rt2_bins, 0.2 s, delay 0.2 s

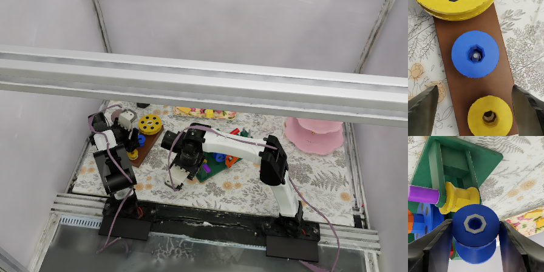R 143 87 180, 19 17 -97, 30 93 22, 39. L 268 350 102, 71 -41 -58, -49 -87 1, 61. Camera -585 -59 1262, 62 8 -78, 13 -99 0

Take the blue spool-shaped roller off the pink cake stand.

0 123 141 111 121 131 152 255 128 128 128 128 128 128 72
